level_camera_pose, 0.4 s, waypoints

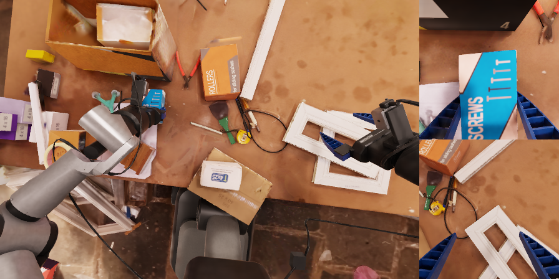R 359 501 22, -25 87 43, 87 0 50, 102. L -214 680 97, 5 93 35, 100 -2 -9, 72. Camera 728, 0 100 -3, 100 0 0
R590625256475587543587500550102 L446670274505593535600498491072

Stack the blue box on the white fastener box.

R590625256475587543586500550102 L459649261520592534586500449031
